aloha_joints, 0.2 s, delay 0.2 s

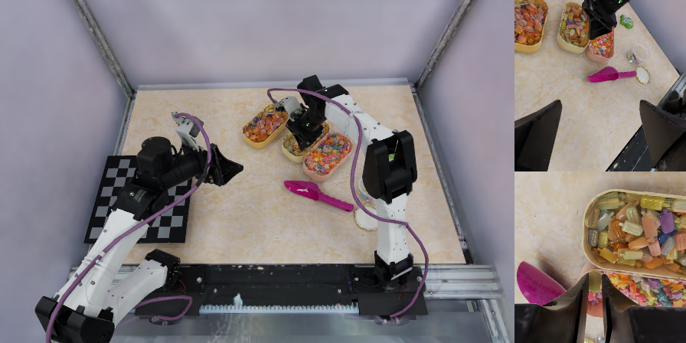R joints 24 122 108 -59 -14 -25, 407 -93 98, 15 34 -93, 79 -61 -10, 14. L joints -21 48 47 -18 27 -20, 240 125 273, 63 -72 -29, -57 -68 47, 86. Camera -171 20 953, 49 3 -87, 1 -100 -4
[-0.361, 0.840, 0.826, -0.313, 0.470, -0.352, 1.00, 0.415, 2.134, 1.890, -1.025, -0.237, -0.437, 0.16]

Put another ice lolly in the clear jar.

[-0.361, 0.840, 0.826, -0.313, 0.470, -0.352, 1.00, 0.211, 1.735, 1.475, -1.056, -0.183, -0.585, 0.09]
